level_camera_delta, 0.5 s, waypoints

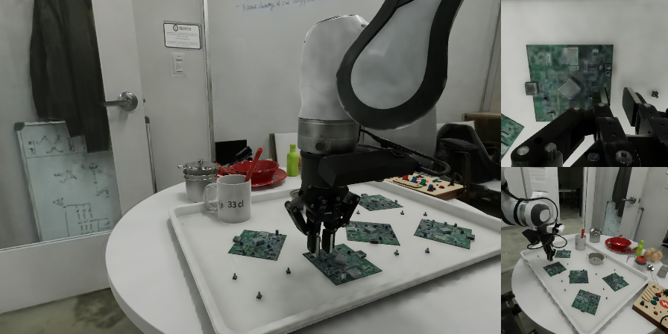R 114 254 444, 0 100 1, -93 1 -36, 18. Camera 305, 0 25 97, 100 2 0

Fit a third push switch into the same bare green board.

R443499501498518500499
